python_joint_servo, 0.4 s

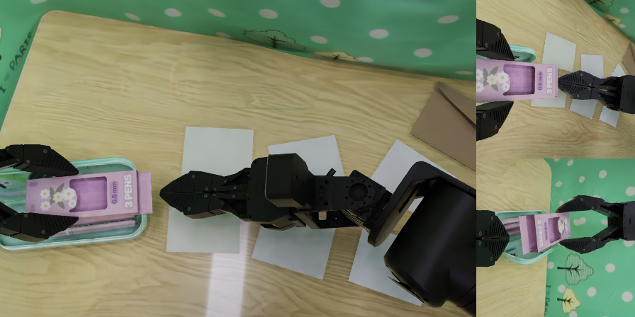R joints -20 -43 54 -120 -27 20 35, 294 109 98, -3 92 -39, 100 3 0, 0. L joints -17 115 -49 -134 52 0 -32, 267 236 137, 13 -62 -78, -98 -21 0, 56. Camera 150 3 766, 29 4 -96, 12 -99 0
right.servo_j([-0.352, -0.749, 0.937, -2.099, -0.477, 0.355, 0.609])
right.gripper.move(0.000)
left.servo_j([-0.303, 2.000, -0.855, -2.344, 0.913, 0.008, -0.564])
left.gripper.move(0.056)

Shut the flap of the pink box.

left.servo_j([-0.299, 1.986, -0.835, -2.354, 0.918, 0.032, -0.558])
left.gripper.move(0.015)
